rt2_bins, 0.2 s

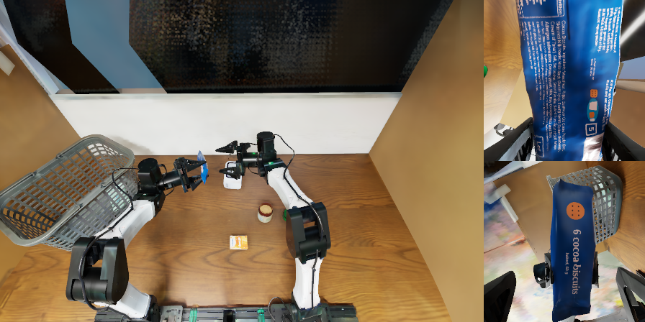R 459 22 313, 10 99 -14, -34 -10 -94, 86. L 420 83 310, 42 -91 -6, 34 10 94, 54. Camera -49 -47 916, 64 -1 -77, -2 -100 0

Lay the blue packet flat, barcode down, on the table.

0 128 128 128 128 129 128 29 128 128 128 128 127 128 121
